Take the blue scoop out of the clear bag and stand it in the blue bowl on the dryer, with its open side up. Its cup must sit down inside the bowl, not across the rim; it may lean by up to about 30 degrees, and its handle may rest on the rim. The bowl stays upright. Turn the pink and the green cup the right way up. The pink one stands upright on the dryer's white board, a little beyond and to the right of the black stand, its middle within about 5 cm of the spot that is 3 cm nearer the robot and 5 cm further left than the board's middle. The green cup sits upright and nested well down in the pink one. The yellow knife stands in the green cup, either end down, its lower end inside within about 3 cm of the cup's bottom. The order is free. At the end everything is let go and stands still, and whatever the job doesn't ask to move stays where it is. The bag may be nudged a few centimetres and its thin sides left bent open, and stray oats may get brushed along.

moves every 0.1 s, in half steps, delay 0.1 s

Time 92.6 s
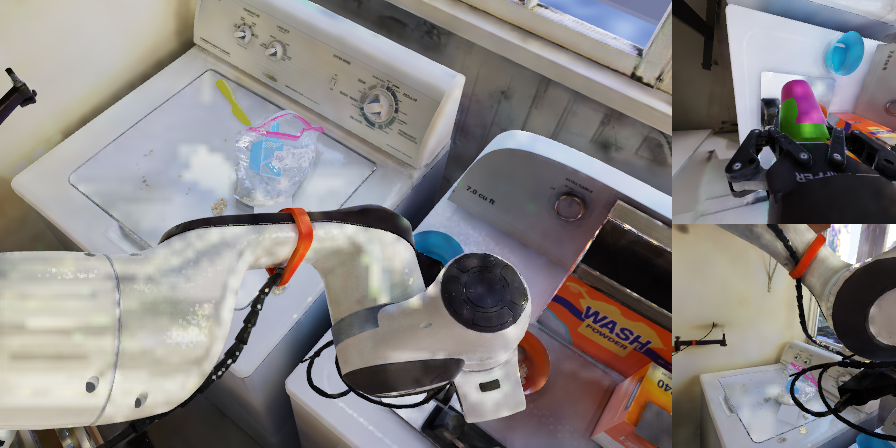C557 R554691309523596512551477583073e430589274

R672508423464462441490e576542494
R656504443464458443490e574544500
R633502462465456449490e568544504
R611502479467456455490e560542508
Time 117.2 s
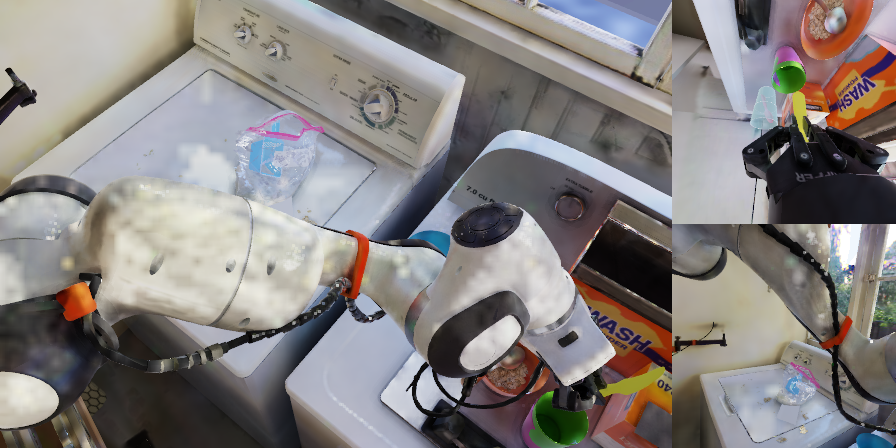C557 R590686299556579475542499591017e443602298

R470498499498492502490
R472496501498494502490
R474496499498494502490
R474494495
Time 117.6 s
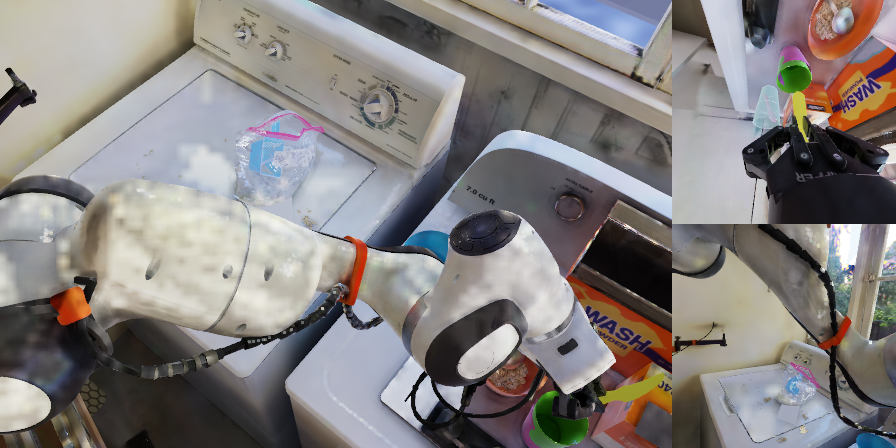C557 R589687300557578475541500591017e442601297

R476496495
R480498495
R488500500
R494502502
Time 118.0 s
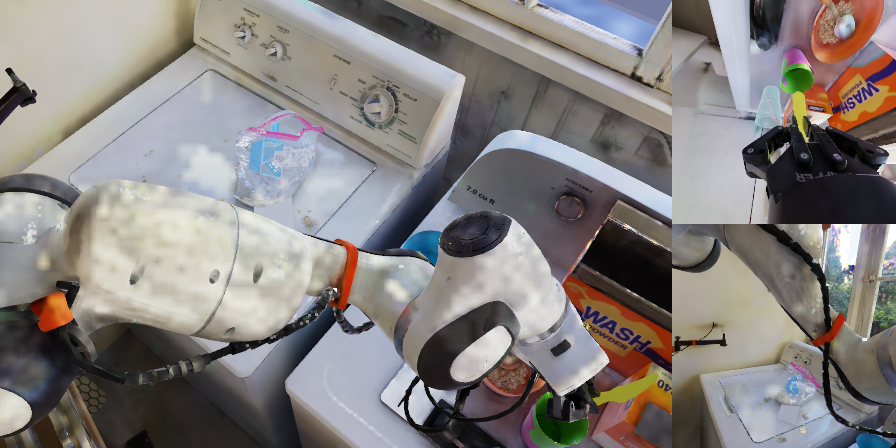C557 R586686299556579475539501592017e441599296

hold
R504502500
R506502498
R506500498
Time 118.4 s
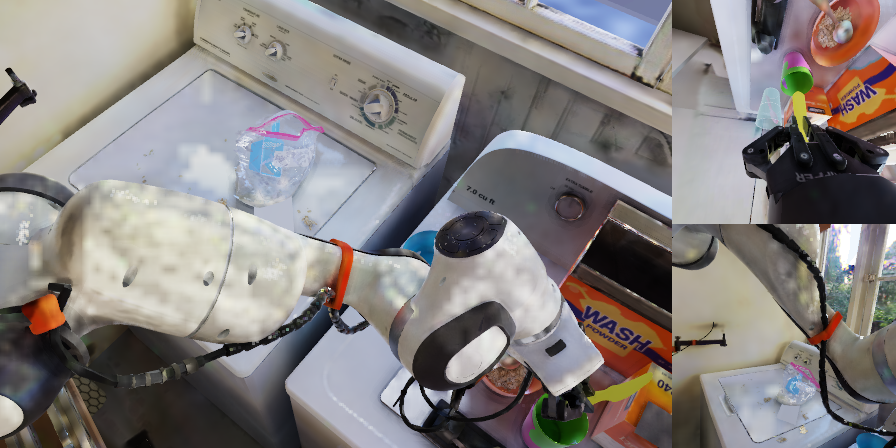C557 R585686299556579476539500592017e441599296

R506500498
R506500498
R506500498
R506500498
R506500498
R508530498
R508560500
R510586500
R508584500
R506578498
R506566498
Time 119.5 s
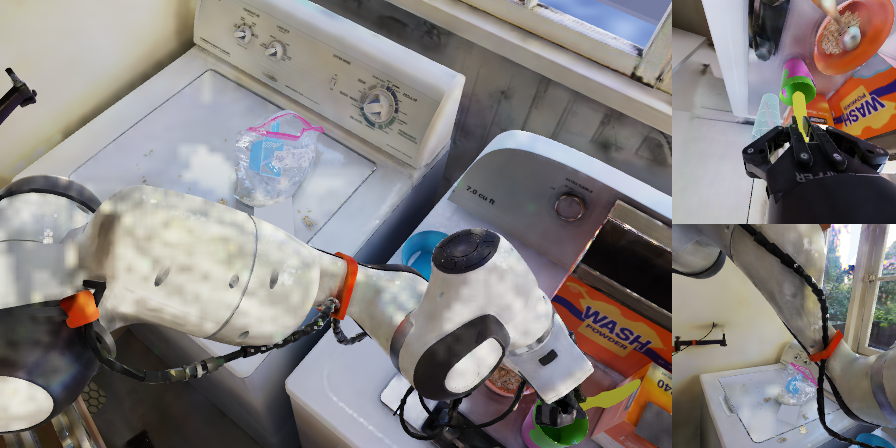C557 R586697300556579476538502593017e444602298

R504554498
R504546498504504498490
R504540498504504498490
R502532498504504498490
